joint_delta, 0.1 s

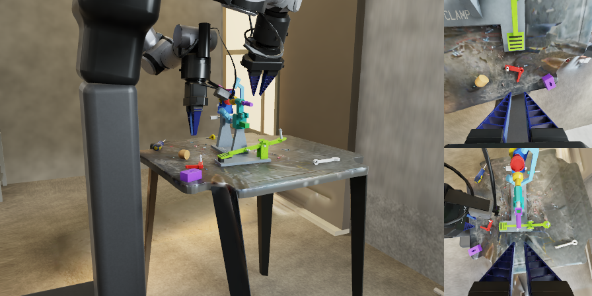R joints -51 -63 42 -109 -88 72 -127, 353 -122 226, 1 49 -87, 100 -5 -2, 20. L joints -42 15 -61 -109 42 99 11, 181 -49 106, -4 -14 -99, -9 -99 15, 28. Camera -218 -1180 325, 39 90 -22, 92 -40 0

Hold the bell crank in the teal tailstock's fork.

R500500500500500500500499 L448469433561503478524501
